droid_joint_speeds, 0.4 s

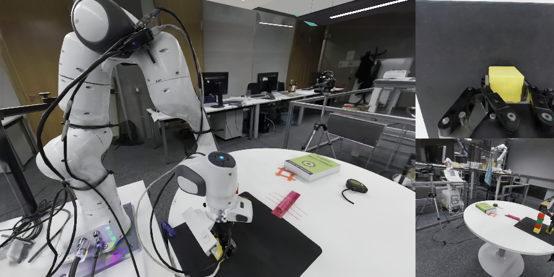R joints -19 18 -15 -151 27 166 -64, 318 -257 30, -1 2 -100, -7 100 2, 50. Camera 113 -578 575, 43 82 -37, 88 -48 -3

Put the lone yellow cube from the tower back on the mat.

[0.01, 0.00, -0.01, 0.00, -0.02, -0.01, 0.02, 0.00]
